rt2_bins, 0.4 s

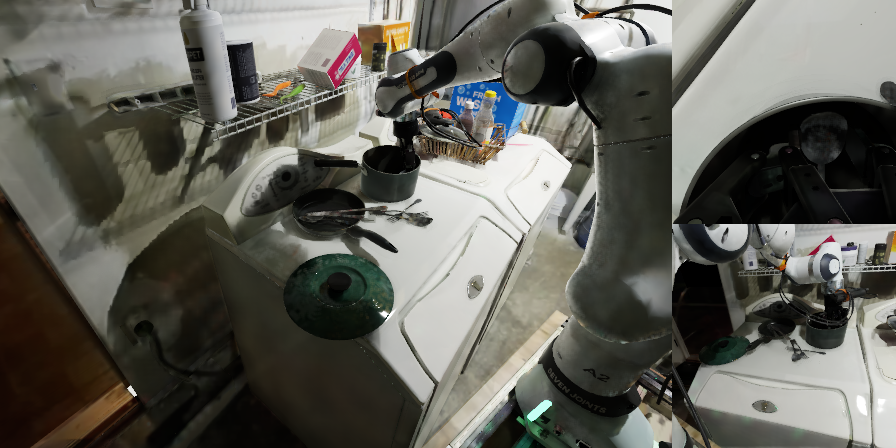R 636 -235 77, -11 -17 -98, -81 59 -1, 35. Camera 18 532 547, 64 -49 -59, -60 -80 2

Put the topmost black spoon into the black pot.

0 128 128 124 128 127 129 255
